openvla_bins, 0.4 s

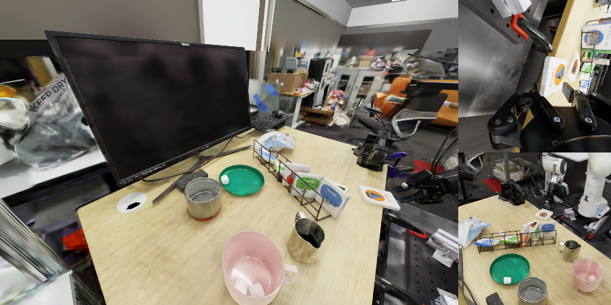R 615 153 573, -76 45 48, -61 -74 -27, 53. Camera 444, 1 -86 -51

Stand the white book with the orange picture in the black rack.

109 140 133 128 152 142 151
